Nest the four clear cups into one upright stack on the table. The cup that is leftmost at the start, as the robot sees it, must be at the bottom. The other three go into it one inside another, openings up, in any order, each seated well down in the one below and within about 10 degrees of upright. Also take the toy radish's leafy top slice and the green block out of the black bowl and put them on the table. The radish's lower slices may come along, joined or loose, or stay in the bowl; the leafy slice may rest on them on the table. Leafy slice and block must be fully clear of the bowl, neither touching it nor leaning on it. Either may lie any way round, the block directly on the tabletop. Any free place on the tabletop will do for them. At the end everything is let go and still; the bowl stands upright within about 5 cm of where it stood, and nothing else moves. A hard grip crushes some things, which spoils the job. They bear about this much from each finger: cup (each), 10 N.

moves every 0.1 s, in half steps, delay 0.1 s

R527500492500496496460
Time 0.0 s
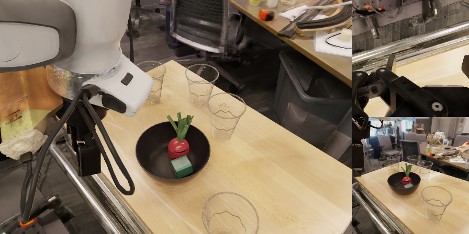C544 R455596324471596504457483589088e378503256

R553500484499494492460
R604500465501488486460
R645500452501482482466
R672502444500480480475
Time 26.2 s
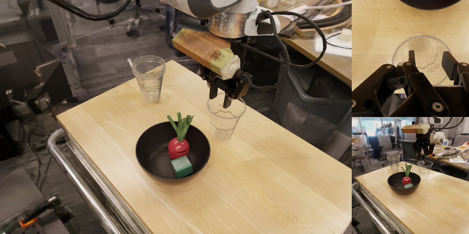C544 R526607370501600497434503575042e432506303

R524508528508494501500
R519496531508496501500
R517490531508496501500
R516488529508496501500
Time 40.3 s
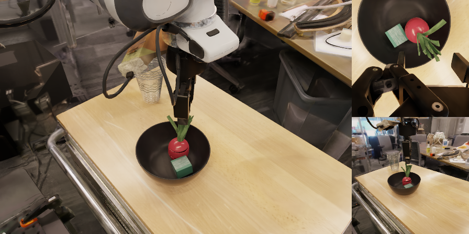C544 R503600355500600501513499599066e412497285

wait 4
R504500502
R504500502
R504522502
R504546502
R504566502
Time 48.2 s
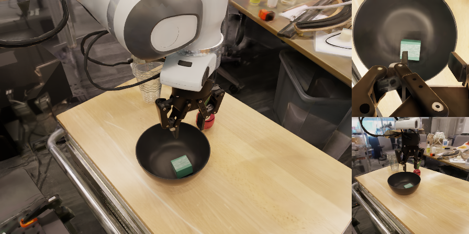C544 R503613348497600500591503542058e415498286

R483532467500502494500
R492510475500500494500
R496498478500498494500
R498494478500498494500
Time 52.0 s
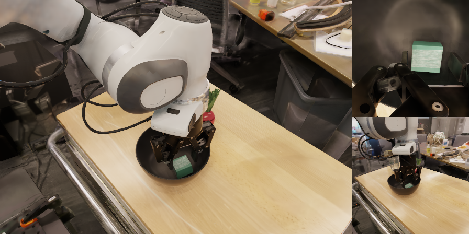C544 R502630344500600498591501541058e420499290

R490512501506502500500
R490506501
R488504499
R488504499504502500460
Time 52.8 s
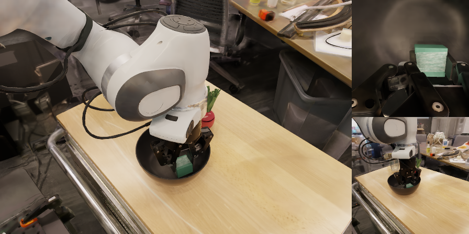C544 R502632344500600500592500539039e420499290

R494498498500498500460
R496498498500498500460
R496498498
hold
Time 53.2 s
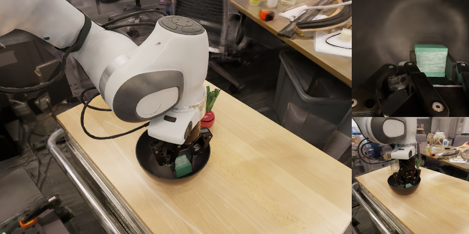C544 R501632344500600500592500539039e420499290

hold
hold
hold
hold
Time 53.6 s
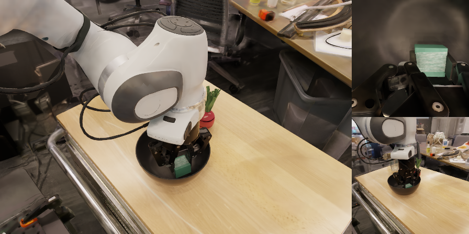C544 R501632344500600500592500540039e419499289

R502470500
R504444500
R519400484
R536364471
R570366442
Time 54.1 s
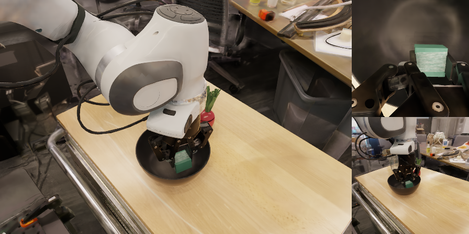C544 R502623343500600502592499540039e416498286

R598382420
R609432407
R613474407492500503490
R592536428492500505490
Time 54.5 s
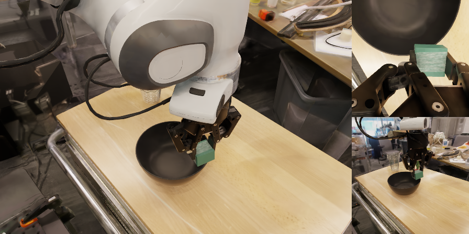C544 R513608333502600504592497540039e413497281

R576584450492500505490
R556614473492500505490
R545624490494500502490
R534614499
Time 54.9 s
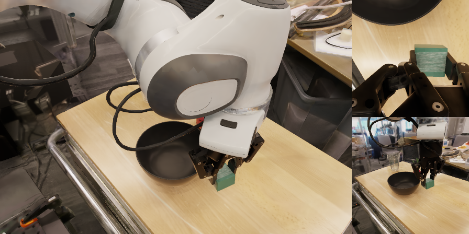C544 R522619325500600501592499540039e421499285

R526598502
R520574500
R518554501
R514534501
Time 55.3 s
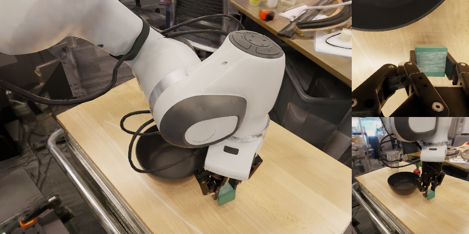C544 R523631325500600500592500540039e428501291

R514520501
R512512499
R512510499
R512510499
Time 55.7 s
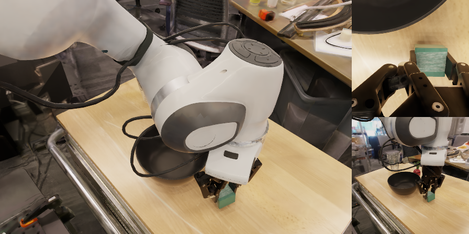C544 R524632325500600500592500540039e430502292

R512510499
R510510499
R508508501
R506506503
R506502505
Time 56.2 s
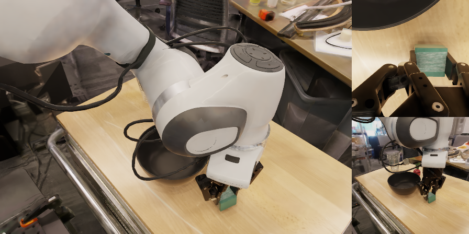C544 R524633324500600500592500540039e430502292

R504502506
R502502504
hold
hold
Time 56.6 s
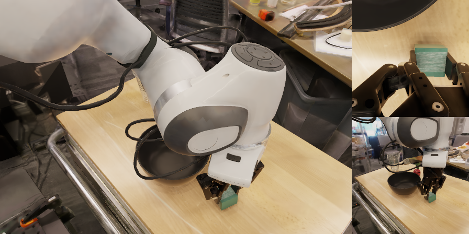C544 R525633325500600500592500540039e431503292

hold
R500500500500500502518
R500498500500500502519
R500468500500500502519
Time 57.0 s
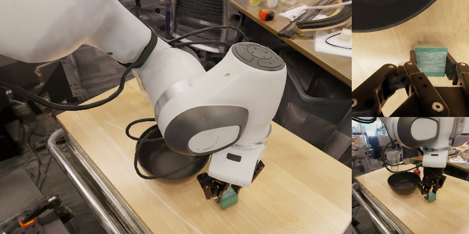C544 R525633325500600500592499540042e431503292

R498440498500500500513
R496402498
R490374495
R483376491
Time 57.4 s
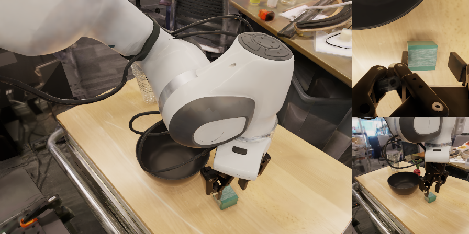C544 R527626326501600502592499540058e429502291

R481390488
R479428484
R478458482494502502500
R480480482492502503500
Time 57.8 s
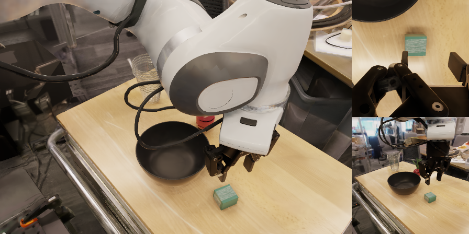C544 R527614327501600503591497541058e424500287

R483488483492504503500
R485488483494504502500
R485488485494504502500
R487488489
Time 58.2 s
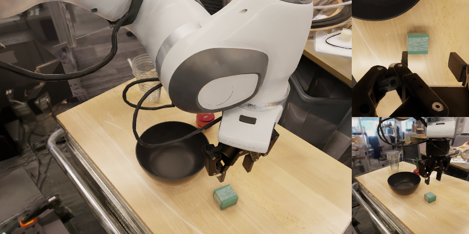C544 R526614326500600501592499540058e423499286

R489488493
R494490497
R496496498
hold
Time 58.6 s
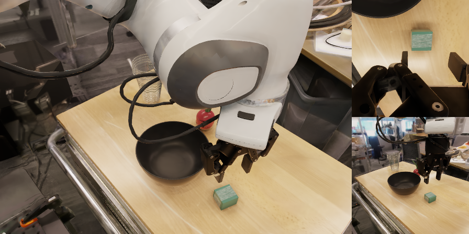C544 R525612325500600500592500539058e422499286

R498504500
R498506500
R498506500
R498504500
hold
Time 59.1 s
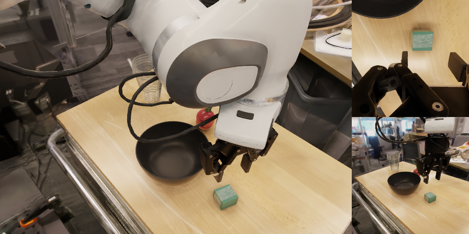C544 R525612325500600500592500539058e422499286

hold
hold
hold
hold
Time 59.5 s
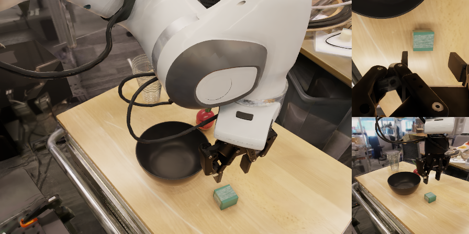C544 R525612325500600500592500539058e422499286

hold
hold
hold
hold
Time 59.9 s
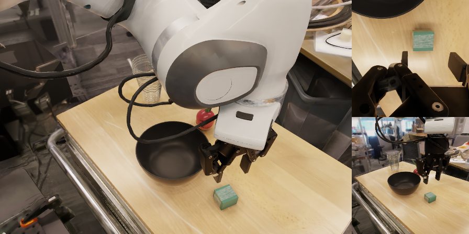C544 R525612325500600500592500539058e422499286

hold
hold
hold
hold
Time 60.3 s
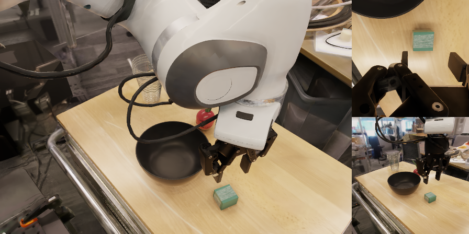C544 R525612325500600500592500539058e422499286

hold
hold
hold
hold
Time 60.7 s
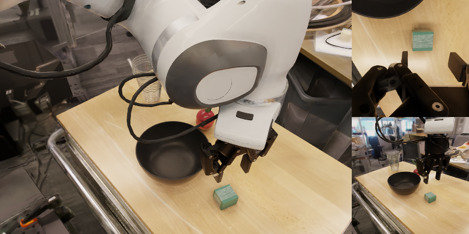C544 R525612325500600500592500539058e422499286

done
